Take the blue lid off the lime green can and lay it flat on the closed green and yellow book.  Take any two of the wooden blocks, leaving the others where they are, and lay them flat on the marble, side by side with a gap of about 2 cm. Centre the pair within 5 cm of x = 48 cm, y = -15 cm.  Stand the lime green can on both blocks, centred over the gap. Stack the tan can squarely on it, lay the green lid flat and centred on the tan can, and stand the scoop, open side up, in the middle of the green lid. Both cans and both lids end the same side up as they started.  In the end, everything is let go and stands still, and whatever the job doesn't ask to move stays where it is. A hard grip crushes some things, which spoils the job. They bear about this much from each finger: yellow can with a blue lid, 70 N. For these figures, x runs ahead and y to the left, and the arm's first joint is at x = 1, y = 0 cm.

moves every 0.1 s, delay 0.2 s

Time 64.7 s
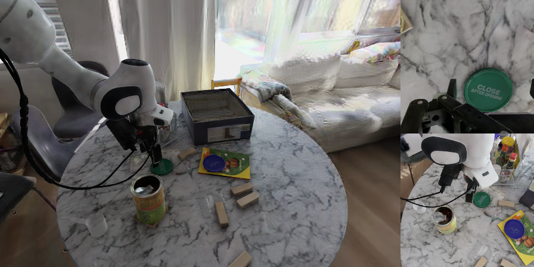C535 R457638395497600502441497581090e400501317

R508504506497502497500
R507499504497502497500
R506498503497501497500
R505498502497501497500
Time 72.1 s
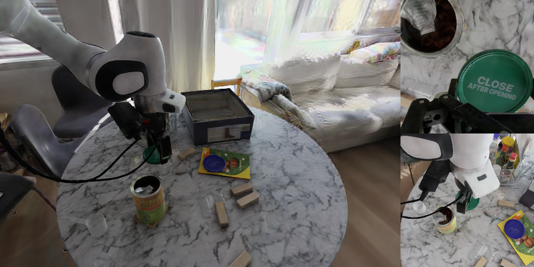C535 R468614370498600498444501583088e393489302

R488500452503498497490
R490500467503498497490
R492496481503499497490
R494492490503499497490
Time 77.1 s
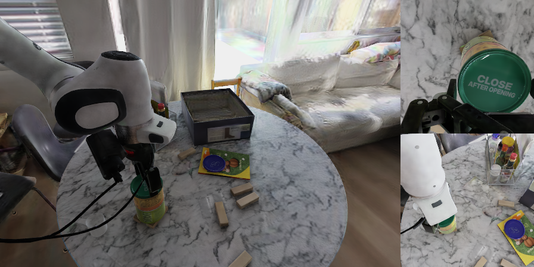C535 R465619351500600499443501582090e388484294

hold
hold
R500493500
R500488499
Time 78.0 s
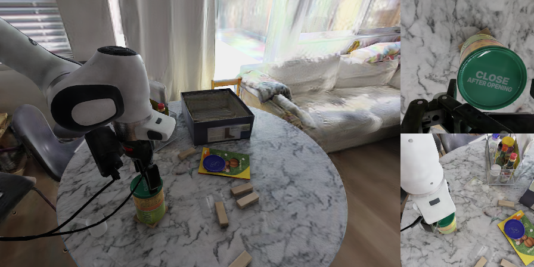C535 R464615351501600501445500584090e384482291

R423502471498512501500
R425514471499513500480
R430523473499513499480
R446530478500511498483
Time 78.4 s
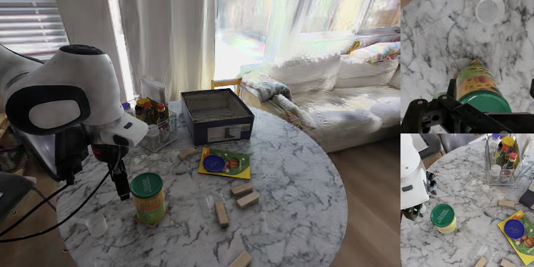C535 R442617343498600500458499591082e374479284

R460534483500510498494
R477528490500507498500
R488523495500505499500
R496514500
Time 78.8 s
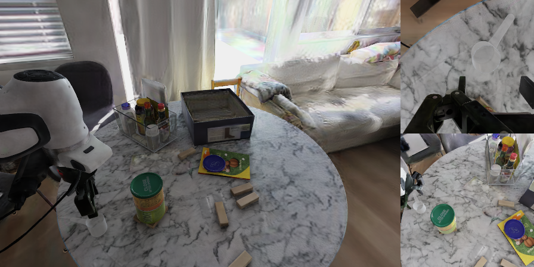C535 R431626338499600500467500594070e370478282

R499508503
R500504504
R501501504
R501501504
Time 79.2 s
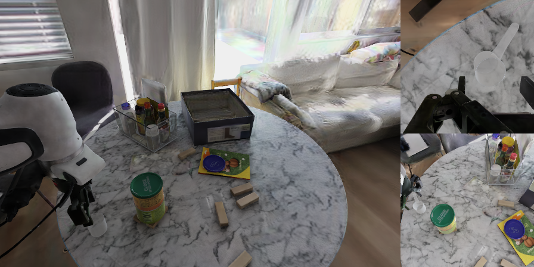C535 R430629337500600500469499595070e372479283

R500500504
R501501504
R501501503
R502500502
R502500501
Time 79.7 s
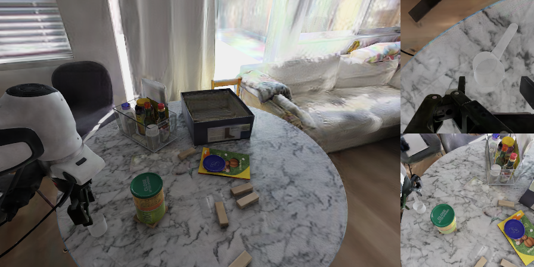C535 R429630337500600500469499595070e372479283

hold
hold
hold
hold
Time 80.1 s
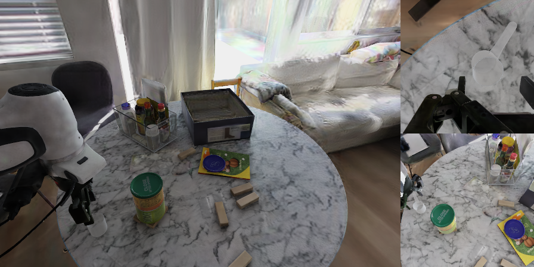C535 R430630338500600500469500595070e372479284

hold
R501504500
R502509501
R502517502
R503524502
R502528501
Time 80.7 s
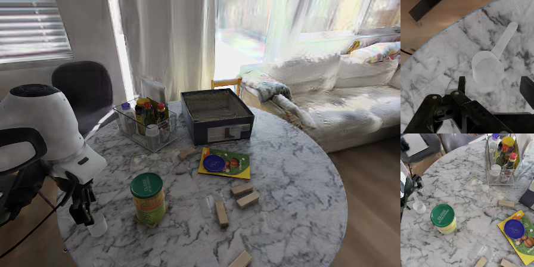C535 R430631338500600500469500595070e374479286

R502529501
R502525501
R503521501
R503515501
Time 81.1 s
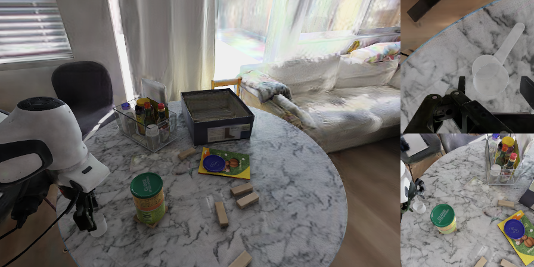C535 R429638338499600500469500595070e380481290

R503511501
R503507500
R503505500
R503502500
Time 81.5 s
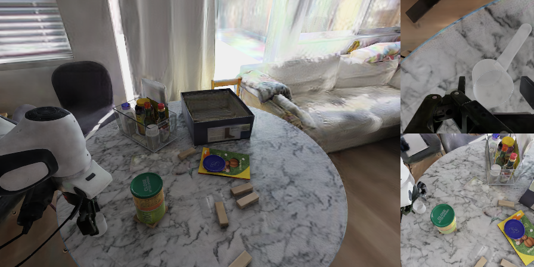C535 R429643338499600499469500595070e384483294

R503501500
R503500499
R503500499
R502500499500500499460
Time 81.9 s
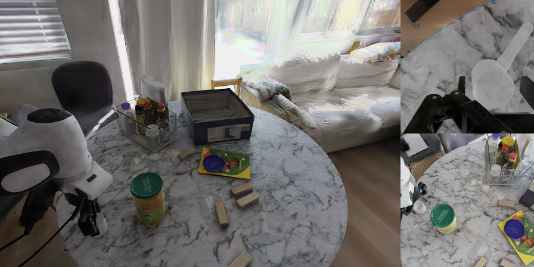C535 R430643339499600500469500595070e385484295

R502500498500500500460
R501500499500500500460
R500500499500500500463
R500500500500500500473
